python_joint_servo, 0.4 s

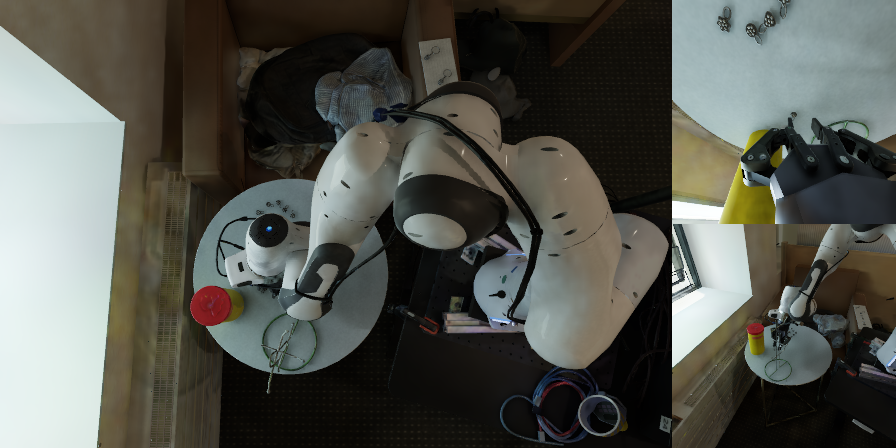R joints -22 50 29 -125 -12 173 -71, 533 162 -50, 6 34 -94, -98 20 1, 39. Camera 370 111 1011, 4 -15 -99, -96 -29 0
arm.servo_j([-0.390, 0.866, 0.512, -2.175, -0.205, 3.011, -1.239])
arm.gripper.move(0.039)

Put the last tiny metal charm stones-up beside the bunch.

arm.servo_j([-0.386, 0.906, 0.510, -2.134, -0.213, 3.027, -1.248])
